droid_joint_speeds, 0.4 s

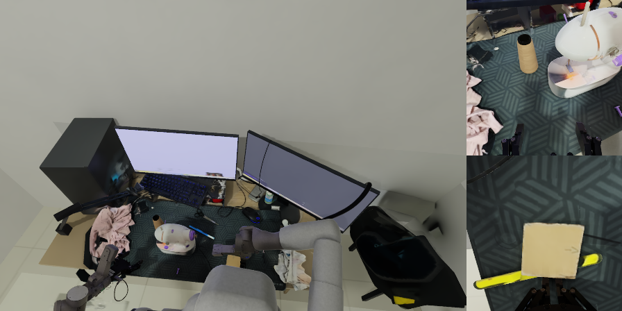R joints 96 13 -128 -100 84 55 4, 313 -41 11, -1 -3 -100, 100 -6 -1, 8. L joints 58 24 -57 -119 -26 21 -56, 257 445 125, 75 -31 -59, -37 -93 1, 70. Camera -45 16 1168, 68 3 -73, 8 -100 3

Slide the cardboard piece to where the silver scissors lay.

[0.01, -0.12, -0.01, 0.09, -0.09, -0.04, 0.14, 0.87, 0.00, 0.00, 0.00, 0.00, 0.00, 0.00, 0.00, 0.00]
